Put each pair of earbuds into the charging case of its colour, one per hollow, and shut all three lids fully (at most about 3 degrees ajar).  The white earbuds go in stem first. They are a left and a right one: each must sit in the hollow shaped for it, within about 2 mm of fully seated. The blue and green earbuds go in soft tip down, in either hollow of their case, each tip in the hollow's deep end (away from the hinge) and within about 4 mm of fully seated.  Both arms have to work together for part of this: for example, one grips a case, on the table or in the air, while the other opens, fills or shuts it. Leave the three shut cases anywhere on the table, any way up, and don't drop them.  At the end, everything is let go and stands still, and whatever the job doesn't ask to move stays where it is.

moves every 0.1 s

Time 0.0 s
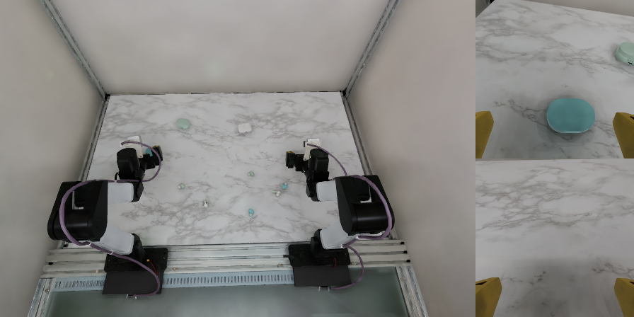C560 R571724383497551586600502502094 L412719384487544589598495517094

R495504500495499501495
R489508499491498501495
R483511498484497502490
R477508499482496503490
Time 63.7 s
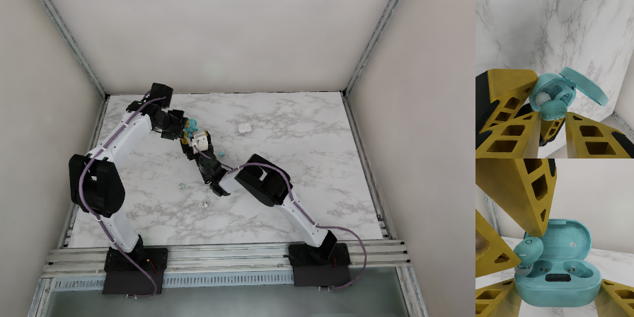C560 R462709397459494591591505542058 L457699392532587538522454586019

R500495500 L504503501499499496500
R500495500 L504502500498499497500
R500496500 L503501500
R500497500 L502501500
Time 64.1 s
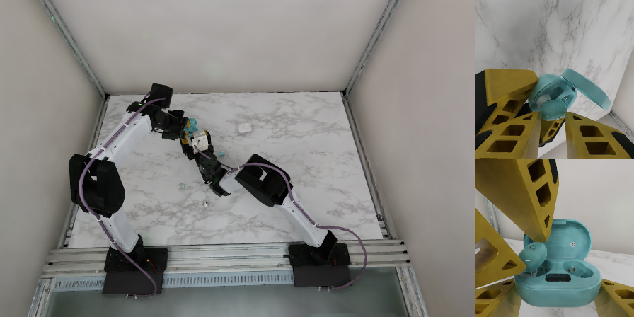C560 R462708397459493591591506542058 L458699392534586538520454586019

R500498500
hold
hold
hold
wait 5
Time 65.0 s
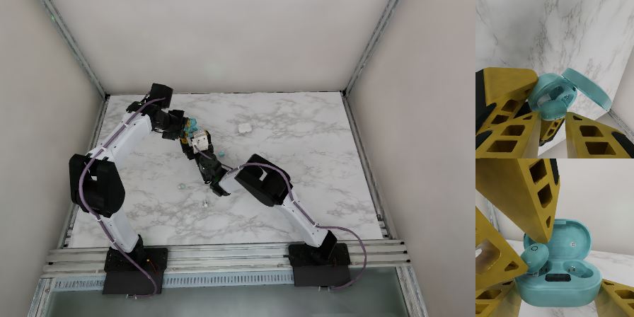C560 R462708397459493591591506542058 L458699392535586538520454586019

hold
hold
hold
hold
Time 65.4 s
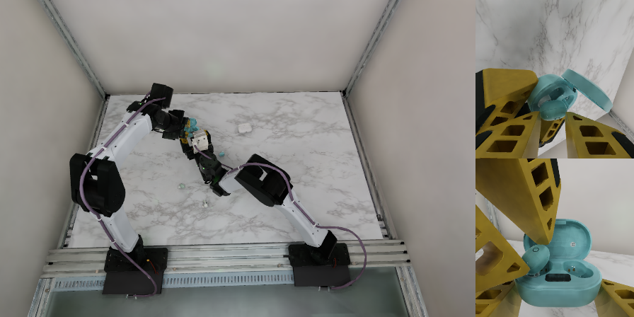C560 R462708397459493591591506542058 L458699393535586537520454587019

hold
hold
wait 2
L500499500500500500514
L500498500500500500507
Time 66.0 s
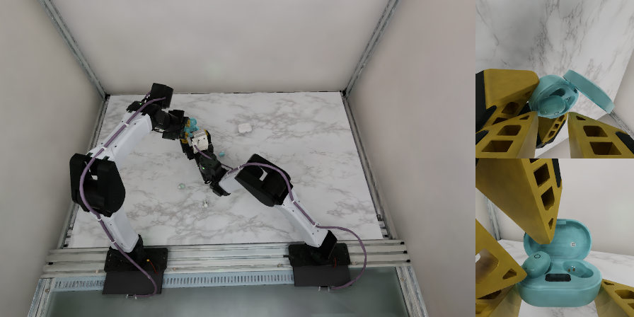C560 R462708397459493591591506542058 L458699392534586537520454587026

hold
hold
R513497504501497501490 L501491499
R527494508501494502490 L502482499
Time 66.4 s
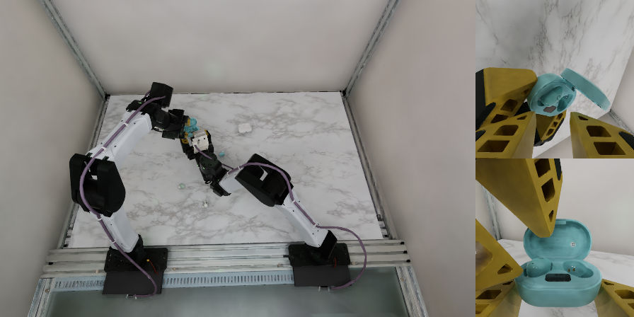C560 R463708397458494590590505542058 L458698393535586538520454587026

R526493508502494502490 L502482500
R531489509503492504490 L504487499501502503500
R529487504503489506490 L506494496500503506500
R534489500503486505490 L507494497500504508500
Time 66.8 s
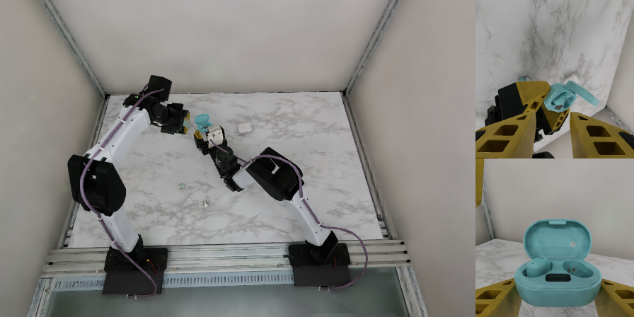C560 R474707401456493589589505545058 L458692394535585539520453586026

R523488498503487506490 L507496498501504508500
R523488505504486506490 L507504498502506511500
R522491508504483506490 L507514498503508515500
R527496511504481505490 L509520499504509518500
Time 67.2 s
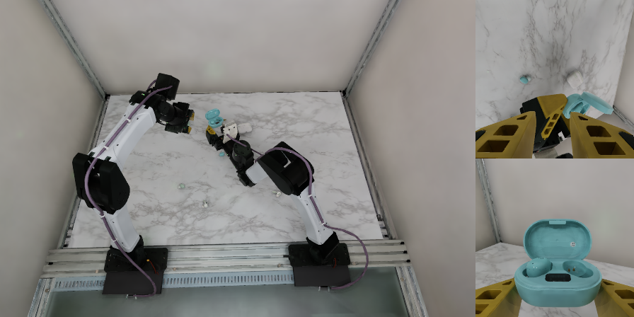C560 R485704405448490585585508553058 L462691394532587538526454585026

R521497508503484504490 L507516500504508515500
R515501512503484503490 L505514501506508515500
R508508515502483502490 L504514503507508516500
R507513522502482502490 L507517503508509518500
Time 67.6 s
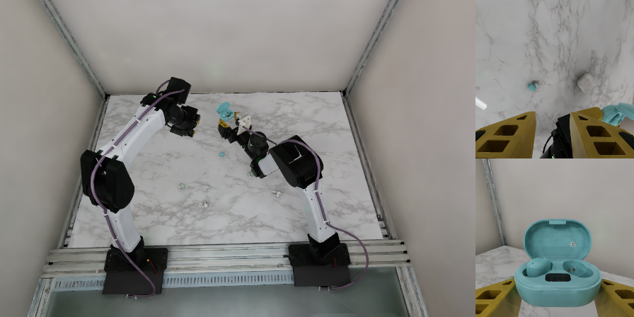C560 R495701413438486577577509563058 L466696393523590537539456581026

R504517520501485501490 L507517503507508515500
R509530523499487500490 L506518504507508515500
R509538522497486499490 L505519504508508516500
R511540527497485499490 L506523503508510518500
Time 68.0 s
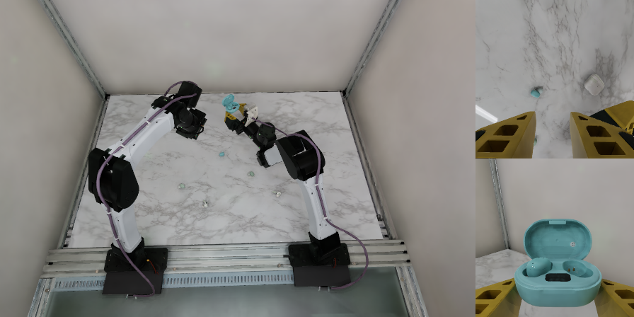C560 R500702422432482571571507570058 L470699393516590540550458576026

R507537519496487498490 L506522502506508516500
R504533510495491498490 L508524501507510518500
R495531500494493498490 L509525501510512522500
R490530498494494499490 L513527499511514525500
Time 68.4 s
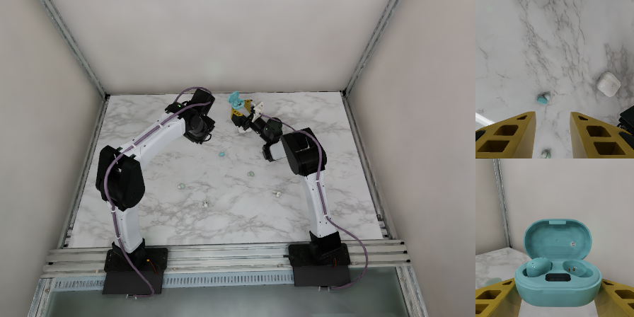C560 R505704427429481567568506573058 L473704392509591541561462570026

R490530499494495499490 L515529497512515527500
R492530500494496499490 L513527497513515527500
R492530500494497499490 L510524497513515527500
R494529499494497499490 L510521498514515527500
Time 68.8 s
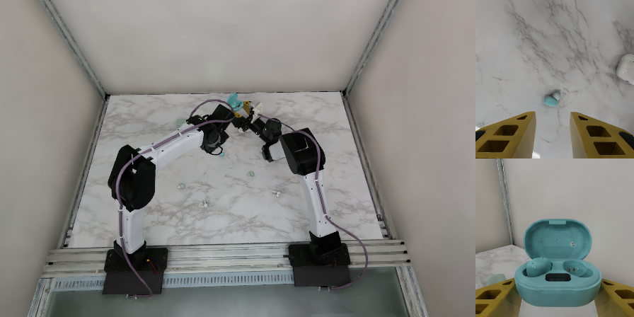C560 R504706427427482566566507575058 L481713388497588547579473555026

R496520499496498499490 L511520498515515527500
R498509500 L511521495515514528500
L510521494515513527500
R500497501 L504515498513509522500
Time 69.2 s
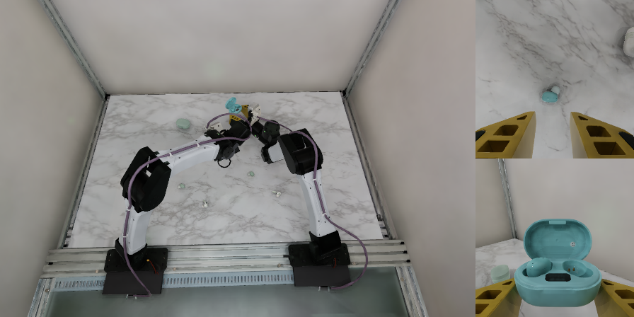C560 R503711427425485565564509576058 L489720385486581557592489538026

L498514501511506517500
L494513504509504513500
L493515504508503511500
L494515503507503511500
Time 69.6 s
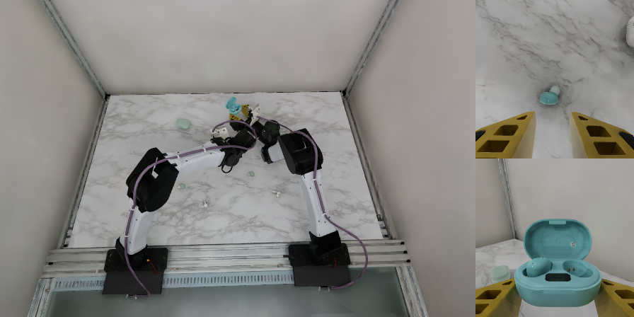C560 R503711427425485565564509576058 L490724385483577562594494533026

L495514502506502510500
L496512500506502509500
L496511499506502508500
L496512498506502509500
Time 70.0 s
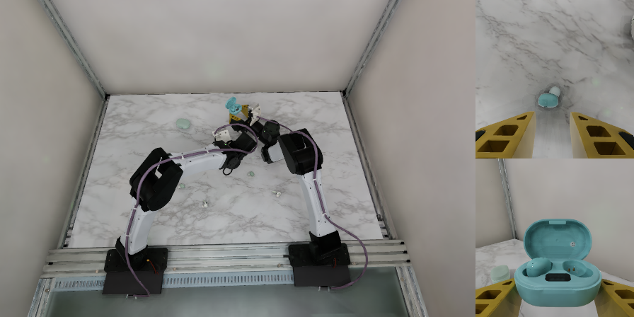C560 R503711427425485565564509576058 L490727385482575564595497532026

L496512499505502509500
L495509499505502508500
L494506499504501507500
L493503499504501506500
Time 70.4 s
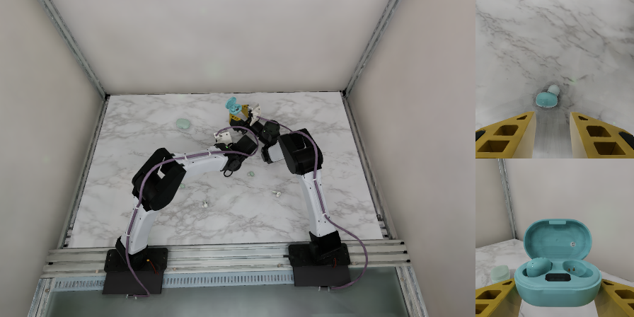C560 R503711427425485565564509576058 L491729385481574564595498530026

L494502499504501506500
L493502499504501506500
L493503499504501506500
L494501499503500506500
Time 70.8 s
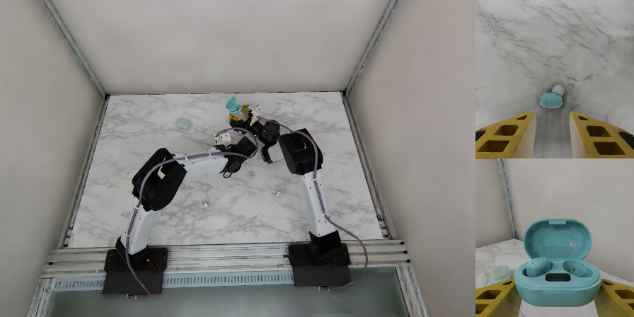C560 R503711427425485565564509576058 L489730385480573565595500530026

L498498500503500504500
L499498501
hold
hold
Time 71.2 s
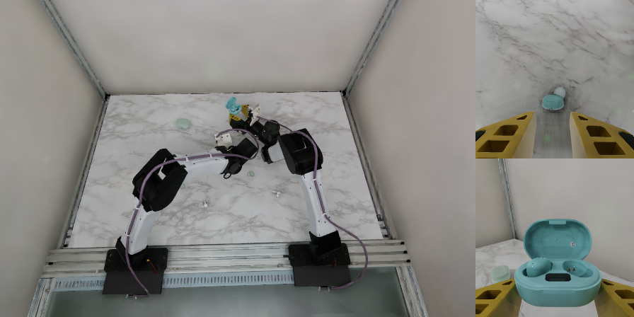C560 R503711427425485565564509576058 L489729385477570567595502530026

hold
L500502500
L500502500
hold
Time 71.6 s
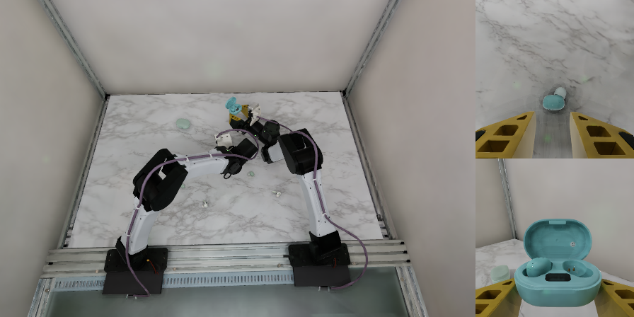C560 R503711427425485565564509576058 L489730385477570567595503530026

hold
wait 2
L499504503500502499508
L497509505500503499508
L497512506500504499505
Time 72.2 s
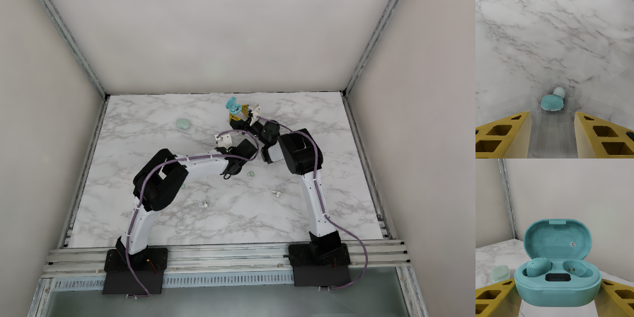C560 R503711427425485565564509576058 L489731385478570568596503528034

L497512506499504499500
L499510507499503498500
L500510507499502498500
L500512505498502498500
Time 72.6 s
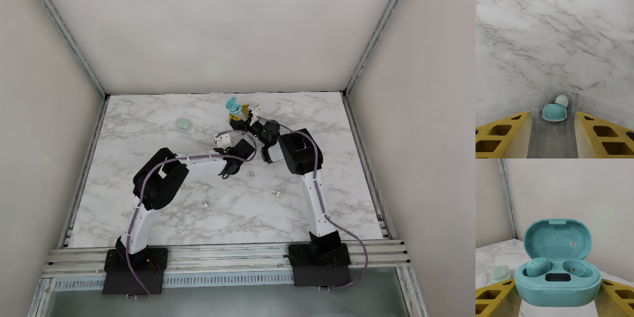C560 R503711427425485565564509576058 L488732387478569569596504527034

L500513505498502498500
L499512504498502498500
L500509502498501498500
L500507501498501498500
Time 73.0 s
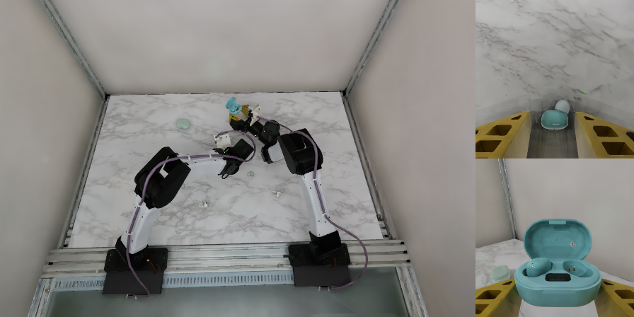C560 R503711427425485565564509576058 L487734388478569569596504526034

L501506500498501497500
L501505500498501497500
L501505500498501497500
L500505499497501498500
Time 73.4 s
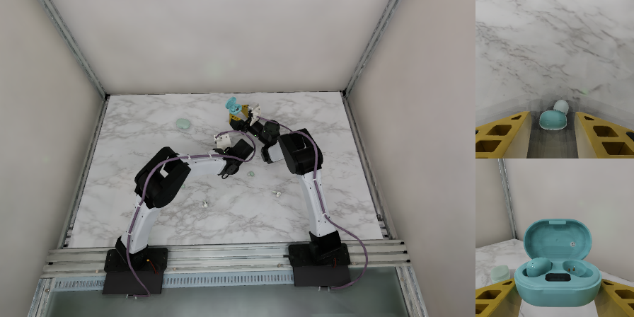C560 R503711427425485565564509576058 L488735389479569569597503526034

L500504499498501498500
L500503499
hold
hold
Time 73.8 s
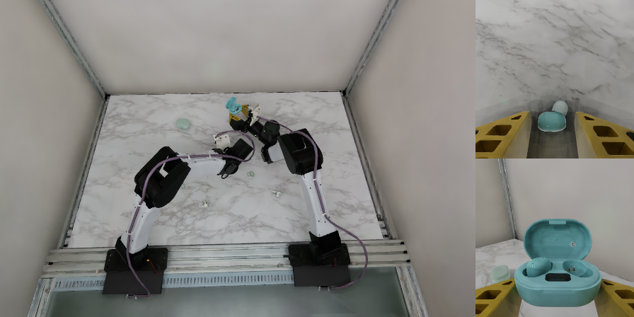C560 R503711427425485565564509576058 L488735389481570569597502526034

L500501498
L499501498
L499501498
L499501498
L499501498
L499501498
L499501498
L499502498499500501495
L499503498499500501495
L498503498
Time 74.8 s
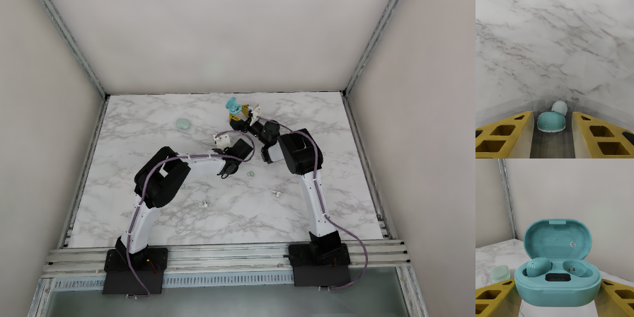C560 R503711427425485565564509576058 L488735389481570569597501525030

L498503498
L499503498
L498503498
L498503498
L499503498
L498503498
L498503498
L499503499
L499503499
L499502499
L499502499
L499502499
L500502499
L500502499
L499502499
L500502499
L500502499
L500502499
L499502499499500500495
L500502499499500500495
L500502499499500500490
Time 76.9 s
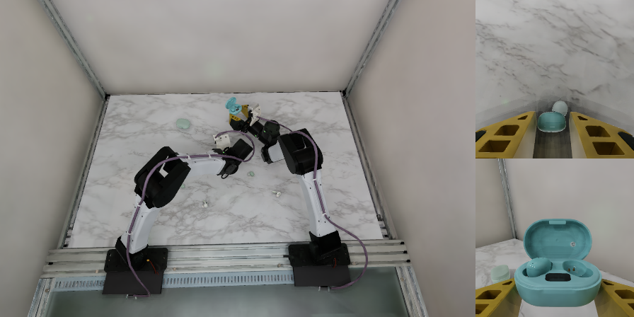C560 R503711427425485565564509576058 L488735389481570569597501526024

L500502499499500500490
L500502499499500500490
L500502499499500500490
L500502499499500500495
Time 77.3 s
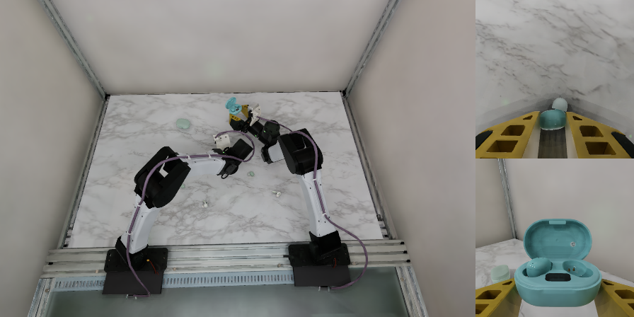C560 R503711427425485565564509576058 L488735389481570569597501526019

L500502499499500500495
L500502499499500500495
L500502499499500500505
L500489500
L500477500
L497463498498501501500
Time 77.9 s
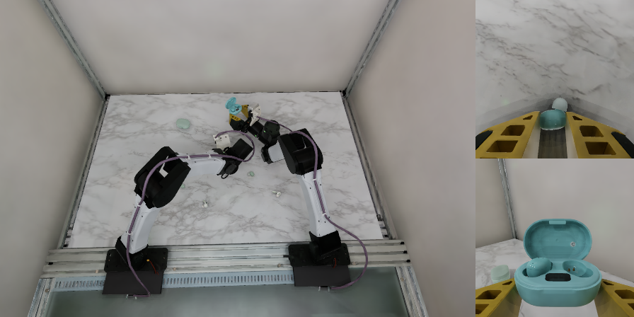C560 R503711427425485565564509576058 L487735388480571568597503525019

L494449498497502502500
L494441500
L494429505502502501500
L494419508505503500500
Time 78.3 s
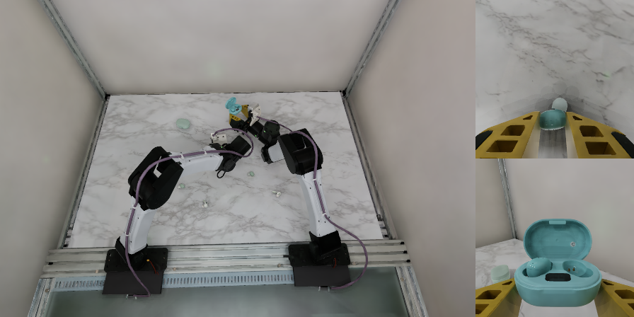C560 R503711427425485565564509576058 L483731384476577559597512522019

L498428510507502498500
L498433510507502498500
R495496490500502500490 L494434507506502499500
R490492480500504500490 L489429504505503501500
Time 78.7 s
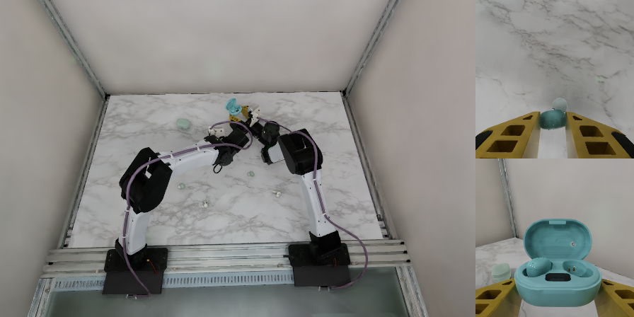C560 R503712426425486565564509576058 L481722383476578558597515520019

R488487477501505500490 L488426504506503500500
R486469474506507500490 L487424503506503499500
R489455473511510500490 L485427501506504500500
R492452470512512500490 L483431499505504501500
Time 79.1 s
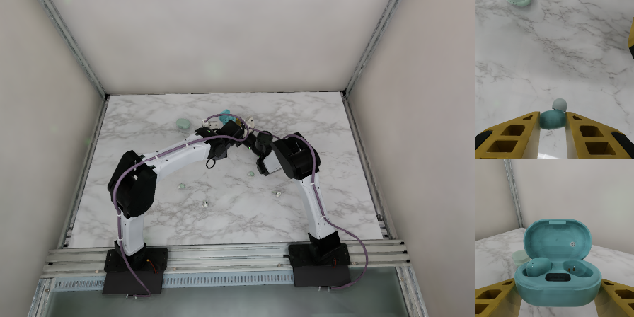C560 R496715413426492567566511574058 L475710380474580554597520516019

R496459480511511501490 L488440501506504500500
R495465481510513500490 L487440501505504500500
R493469480509515500490 L484439500504505500500
R489471474509516499490 L480436499504505500500
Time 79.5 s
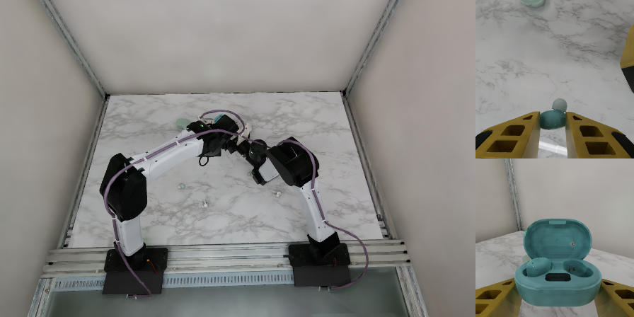C560 R491711403431492572572507569058 L470703377473582550596525510019

R490469480509513500490 L484440501506504499500
R489469483510514500490 L483441499505505500500
R489471485509517499490 L481443497504507501500
R486474482509518499490 L476442496502508501500
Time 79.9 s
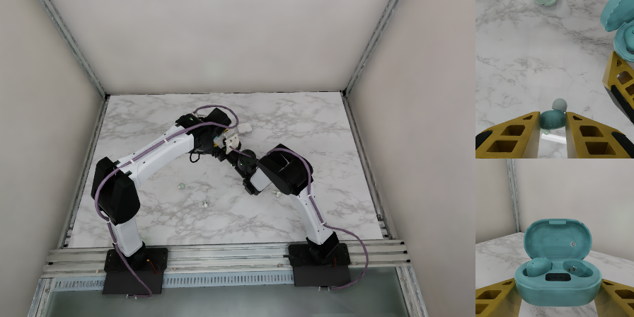C560 R483709394437490577578501563058 L464696374472584546595529504019

R489476485507515499490 L480445498504506500500
R487478485507515499490 L480446498504507500500
R487479488506517499490 L480449497503509501500
R482480486506518499490 L476449495501510501500
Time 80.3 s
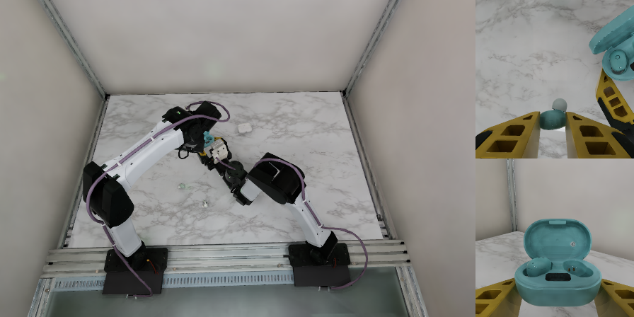C560 R475708385445490583583496555058 L458690372472586541594533496019

R484480491506515500490 L481451498504508500500
R480487491504514499490 L481454497504509500500
R480498493502515497490 L481457496502510500500
R474506491500516496490 L479458496501511500500
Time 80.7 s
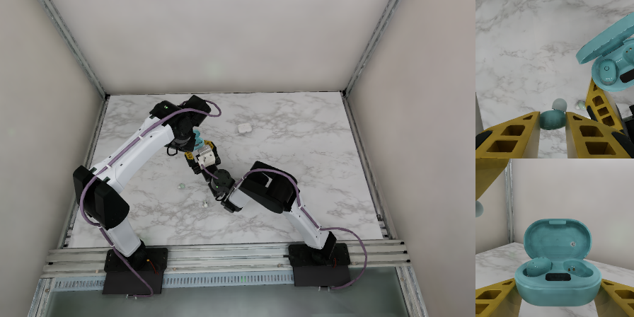C560 R468702379452484586587496548058 L453686369472589537593535488019

R479514494499513494490 L483459499504508499500
R476520492497512492490 L484464497503509500500
R475522495497513491490 L484468496502510500500
R469522494497513491490 L481470496501510500500
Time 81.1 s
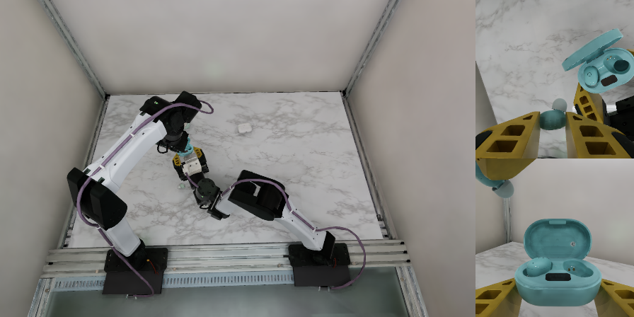C560 R457704373461484591592495539058 L447684367472591530591535477019

R476521496497511491490 L484469498504508499500
R473524493496509490490 L486474498503509499500
R472526495496510490490 L486480497502509500500
R465528495497511490490 L484486496500509500500
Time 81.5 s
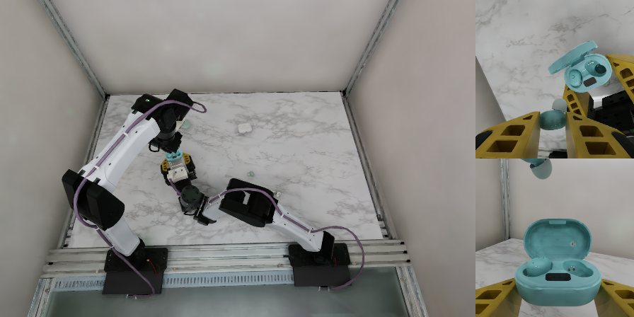C560 R449706369466486593594494534058 L443684366473593525589534469019

R473527495497508489490 L486486497502508500500
R474530492496508488490 L486492496501508501500
R474530491496509488490 L487497497500508501500
R467530489496510489490 L485502497498508501500
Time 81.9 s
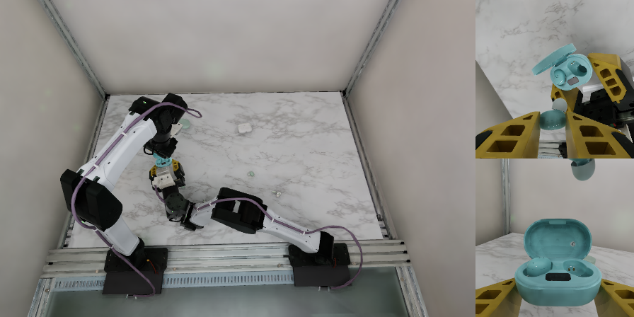C560 R438711365472488595596492527058 L438689362472595516586532460019

R474528490496507488490 L489497501502507500500
R487525494497505488490 L490503502501507499500
R498520502498504489490 L491508503501508499500
R500514506498504492490 L490510503501507498500
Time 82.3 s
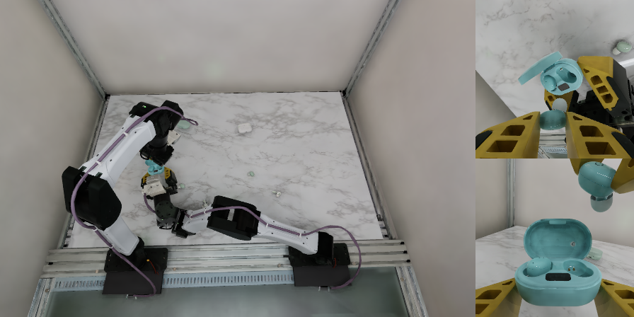C560 R433715360473490596596488526058 L434696359471595506583529453019

R500513507499503493490 L494501507504506498500
R499512507499503493490 L498498512507505497500
R499512507499502494490 L501498514509505498500
R500511506499502494490 L500501513509504498500
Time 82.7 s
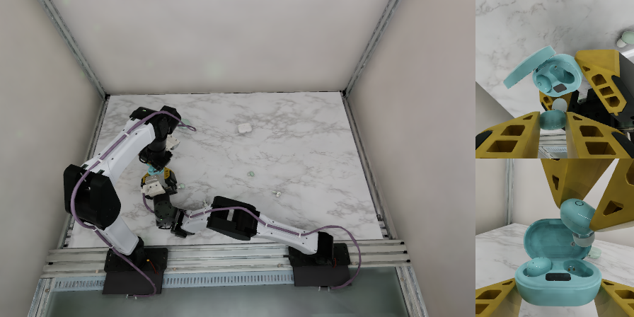C560 R432716360474491596596486524058 L432702357471596501582525448019

R501508505499502496490 L501499514509503498500
R501504504 L501496516510503498500
L501494516510502498500
L501495515509502498500
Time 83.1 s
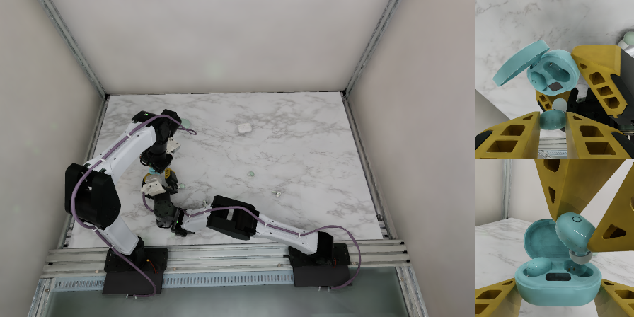C560 R433718362476493597596482523058 L432706356471596500581524446019

L501495515509502498500
L501496515509502499500
L501494514509502499500
L501492515509502499500
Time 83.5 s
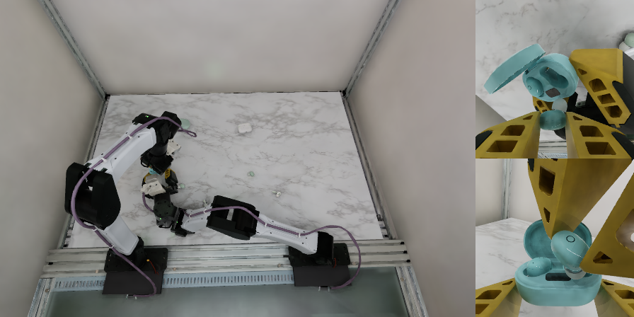C560 R433718362476493597596482522058 L431708356472596500581524446019

L501489515509502499500
L501489514509502499500
L501488514508502499500
L501488514508502499500
